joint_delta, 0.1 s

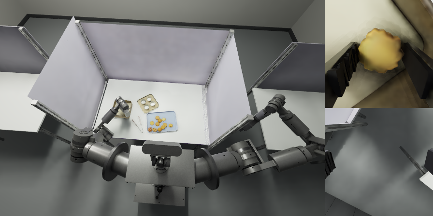R joints 80 25 -57 -111 115 105 9, 291 -608 371, 1 0 -100, 64 -77 1, 96. L joints 55 69 -59 -88 -30 114 2, 477 406 20, 0 0 -100, -73 -69 0, 45. Camera -146 -4 1428, 46 2 -89, 7 -100 1

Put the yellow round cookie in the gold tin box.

L495501497493497512497511
